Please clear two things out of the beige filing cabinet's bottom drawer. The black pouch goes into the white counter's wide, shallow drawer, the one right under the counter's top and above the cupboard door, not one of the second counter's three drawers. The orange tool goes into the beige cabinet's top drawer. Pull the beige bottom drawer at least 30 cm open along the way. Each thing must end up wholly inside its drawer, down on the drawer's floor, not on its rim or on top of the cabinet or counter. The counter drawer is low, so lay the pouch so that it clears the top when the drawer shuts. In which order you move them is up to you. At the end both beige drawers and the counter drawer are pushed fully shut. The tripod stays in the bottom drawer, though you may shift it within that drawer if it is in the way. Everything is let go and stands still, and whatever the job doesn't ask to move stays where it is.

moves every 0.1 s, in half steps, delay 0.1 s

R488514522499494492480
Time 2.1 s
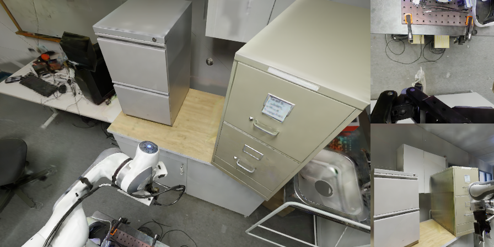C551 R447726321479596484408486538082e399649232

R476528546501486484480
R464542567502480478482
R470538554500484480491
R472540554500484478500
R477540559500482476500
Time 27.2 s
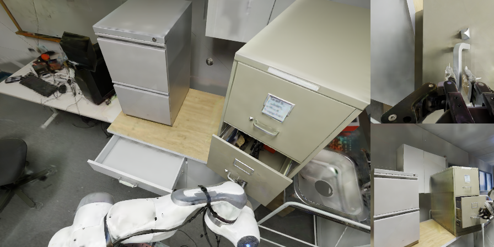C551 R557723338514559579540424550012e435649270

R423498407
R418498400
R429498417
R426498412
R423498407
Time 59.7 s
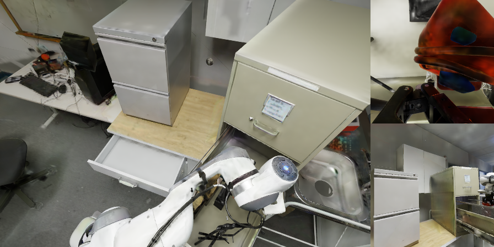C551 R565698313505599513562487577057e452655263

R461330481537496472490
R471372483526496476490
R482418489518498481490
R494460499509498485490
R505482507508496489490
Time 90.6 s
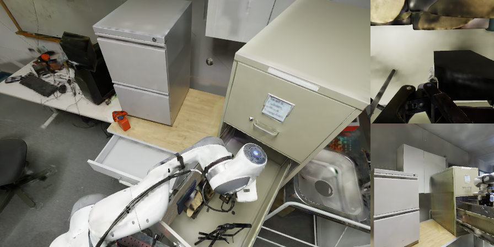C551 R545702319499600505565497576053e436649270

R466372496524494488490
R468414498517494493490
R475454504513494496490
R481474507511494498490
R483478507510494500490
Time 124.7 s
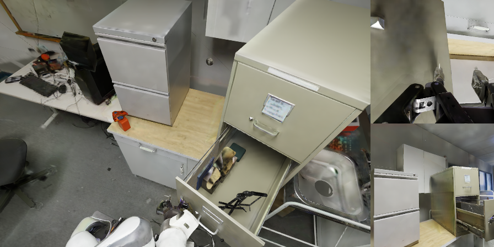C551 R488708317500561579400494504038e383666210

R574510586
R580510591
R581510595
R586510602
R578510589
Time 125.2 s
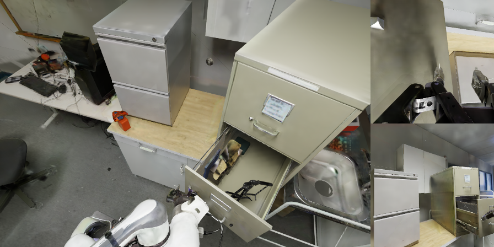C551 R497708328499561579400493504038e396657216

R581510593
R582510598
R587510605
R578512591497502495500
R581512595495504495500
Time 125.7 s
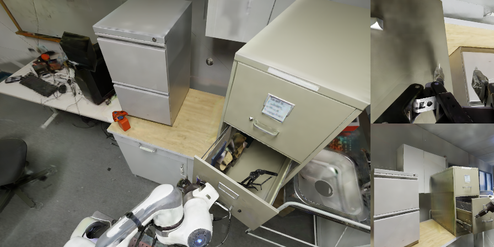C551 R507708340498560580400492503038e409651225

R584512600495504495500
R589512605495504495500
R579512593495504493500
R583512596495504493500
R584512598495504493500
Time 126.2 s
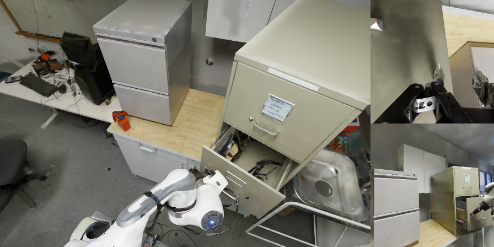C551 R516708352497560580400491503038e419647238

R588512603495502495500
R576512588493502495500
R580512591491502492500
R581512595491502492500
R584512598491502492500
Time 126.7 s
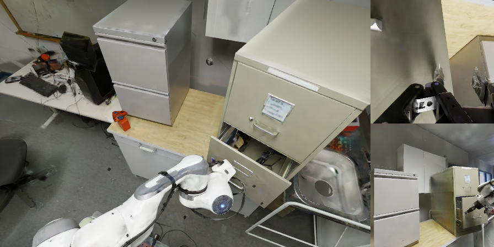C551 R525708364497559581401491504038e425645255

R576512588491502492500
R573512584492502490500
R568514577492502490500
R559512569491502492500
R552512560493502493500
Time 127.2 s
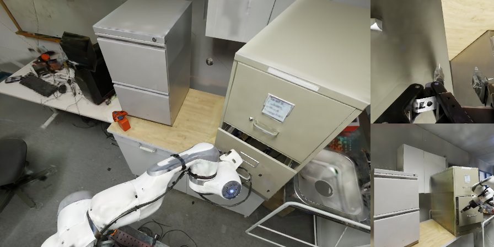C551 R534708375498560580400491504038e429647273

R548512553493502495500
R543512546493502495500
R537512541493502495500
R536512539495504495500
R536512539495504495500
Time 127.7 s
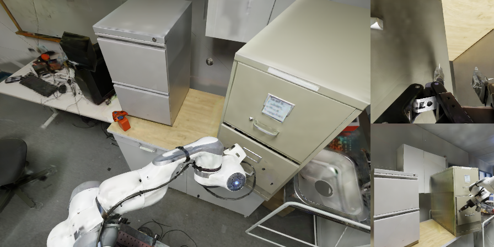C551 R538708381497560580400492503038e431650282

R536512539495504495500
R532512536495504495500
R529512531495504495500
R526512527495504495500
R524512525495504495500
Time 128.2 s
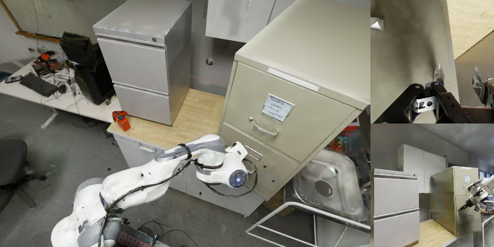C551 R540708383497561579400492503038e433651285

R523512522496504497500
R521512522496504497500
R521512522496504497500
R521510522497504495500
R521510522497504495500
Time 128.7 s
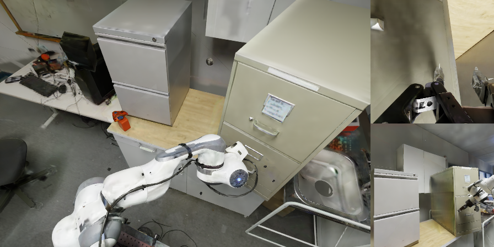C551 R540709383497561579400492503038e433651285

R521510522497504495500
R521510522497504495500
R521510522497504495500
R521510522495504495500
R521510522495504495500
R521510522495504495500
R498484489496506497500
R477458455498510500500
R474424426500520510500
R468396403506528521500
R473388398511534532500
R479392401514538537500
R486404408514540539500
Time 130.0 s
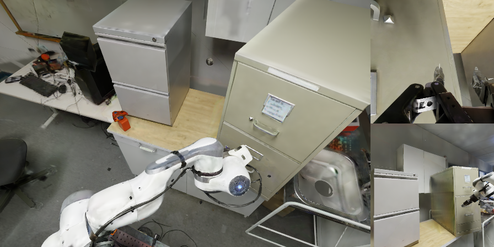C551 R540693370503559581403483516038e429647271

R490412417514540539500
R495416422511542541500
R499418425511542541500
R504420432511542541500
R507422436511542541500
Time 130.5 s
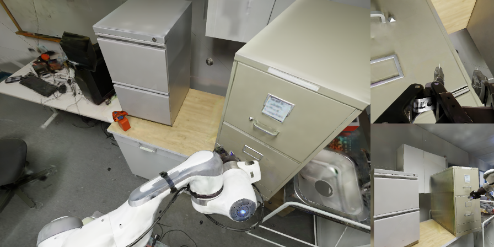C551 R541673354509553585416458535038e425645253

R514426444509542540500
R519428450507542540500
R525432460507542540500
R528436466507542540500
R533442473507542540500
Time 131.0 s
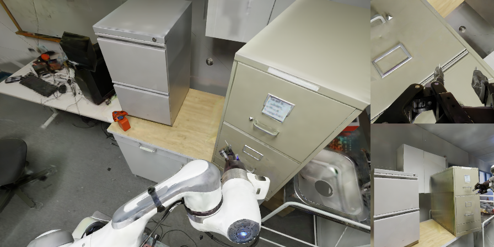C551 R543657343517548586440436547038e421645246

R536448478507544542500
R541452487507544542500
R546458492507544542500
R553464501505544541500
R559470508505544541500
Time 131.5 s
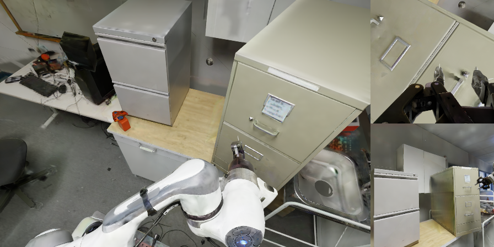C551 R547644338525545586470420551038e421645247

R564474517505546541500
R567476522505546541500
R572480529505546541500
R577482534507546540500
R582494551506544538500
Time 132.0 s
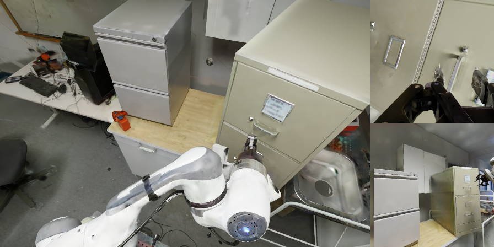C551 R555637339533547582504413549038e424645255

R586504564506540536500
R580510563505534529500
R573520559501524518500
R560526553498516512500
R547524545499512508500
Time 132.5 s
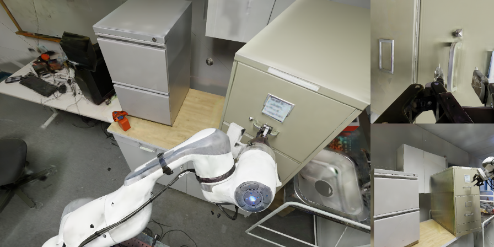C551 R565638348539550578527413542038e431647267

R538520537499508506500
R531516532499508504500
R526512527499506504500
R522510524498506502500
R520510524498506502500
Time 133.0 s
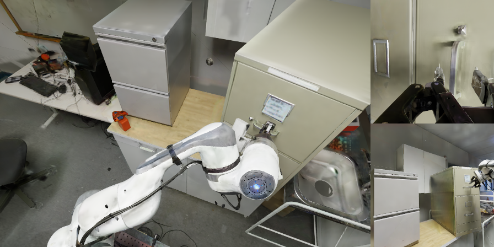C551 R570641354540550577530414541038e435649274

R520510524500506502500
R520510524500506502500
R519508520500506502500
R517506517500506502500
R514502513500506502500
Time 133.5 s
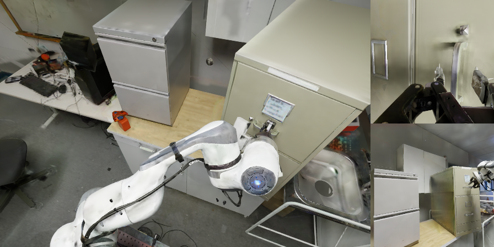C551 R571643356540551576530414542038e436650276

R512502512
R510500510
R510500510
R510502510
R509502506
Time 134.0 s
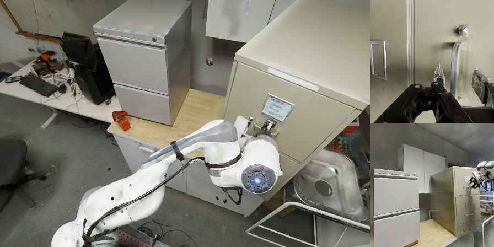C551 R572643357540551576531414541038e437650277

R508500503
R504498501
hold
hold
hold
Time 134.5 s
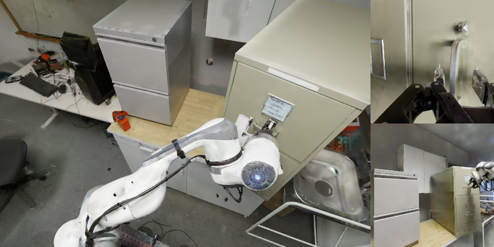C551 R573643358541552575532415541038e438651278

hold
hold
hold
hold
hold
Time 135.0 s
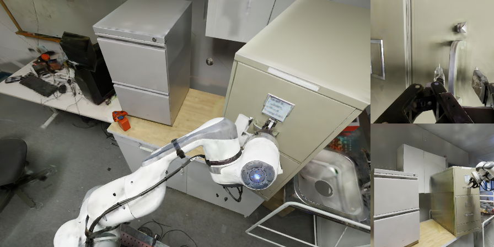C551 R573643358542551575532414541038e438651278

hold
R500504500500500500462
R500506502500500500462
R500506502500500500464
R500506502500500500473
R499496504502498498482
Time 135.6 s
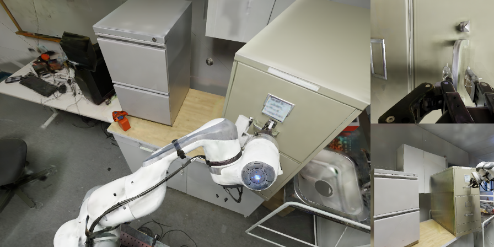C551 R574645358541552575533415541016e438651278

R497490506502498498488
R487490494502498498488
R477490482502498498488
R459490458
R440490435
R439490432
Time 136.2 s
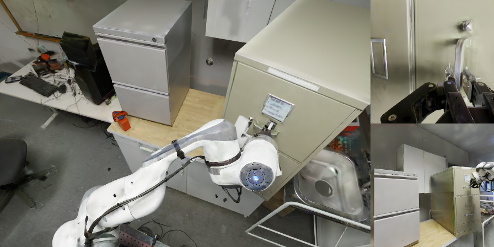C551 R573645357543552574532415541013e436650277

R425490416
R415490404502494502490
R409490395
R422490411
R419490407504494501490
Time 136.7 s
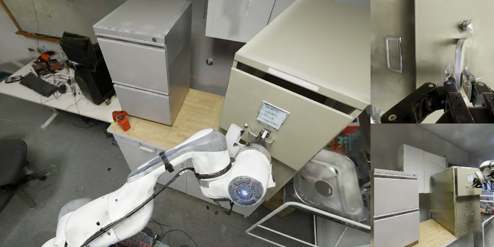C551 R566645347543552574532415541013e429646265

R417490404
R414490400
R426490414
R420490409
R417490404
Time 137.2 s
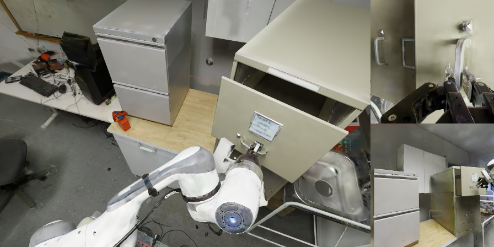C551 R557645336542551575532414541013e421645250

R412490397
R424490412
R421490407
R418490402
R411490395
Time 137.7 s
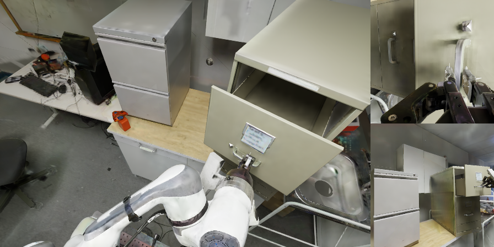C551 R548645325541551576532414540013e413646238

R422490409
R418490402
R414490398
R409490391
R419490405
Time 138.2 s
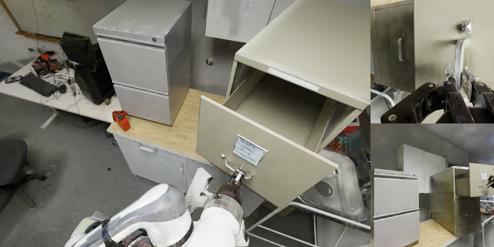C551 R540645314541550576531414539013e404649230

R416490400
R414490398
R409490391
R421490407
R418490402
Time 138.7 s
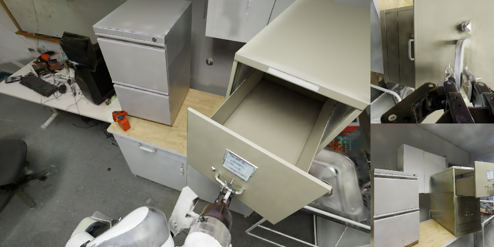C551 R530645302540550577531414539013e395654223

R414490398
R409490393
R421490407494502499490
R418490402494504499490
R416490400494504499490e428550471
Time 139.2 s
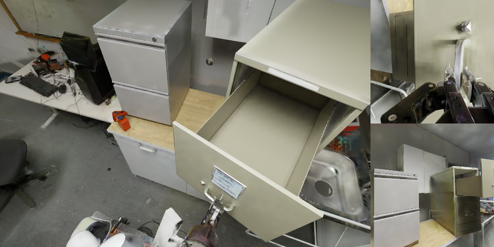C551 R521645290540550577532414539013e386659218

R411490393494504499490e426554473
R422490409
R419490405
R416490400
R413490395
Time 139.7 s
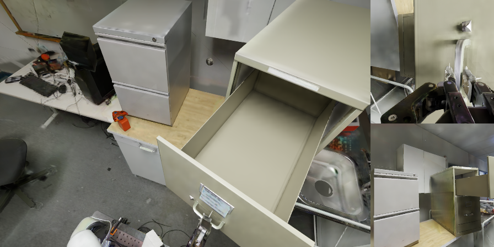C551 R512645279540550577532414540013e378664214

R421490407
R424490412
R431490419
R436490426
R441490433
